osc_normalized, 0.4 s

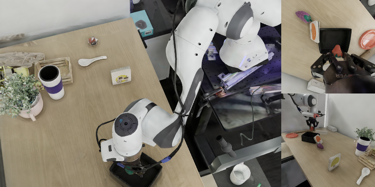R 636 370 124, -1 3 -100, -56 83 3, 41. Camera 744 774 1328, -18 -49 -85, -94 34 0

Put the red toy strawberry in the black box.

[-0.004, 0.001, -0.001, 0.003, 0.001, 0.000, 0.97]
